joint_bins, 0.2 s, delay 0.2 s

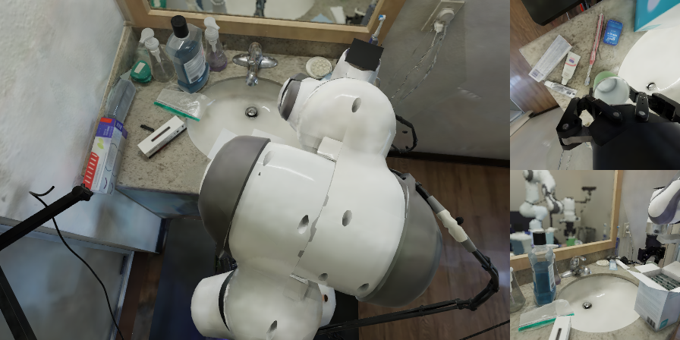R joints 9 4 -28 -141 1 145 1, 451 -159 89, -2 -1 -100, 37 93 -1, 77. Camera 43 26 909, 33 1 -94, 8 -100 1

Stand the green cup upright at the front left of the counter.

134 129 134 131 129 126 142 186
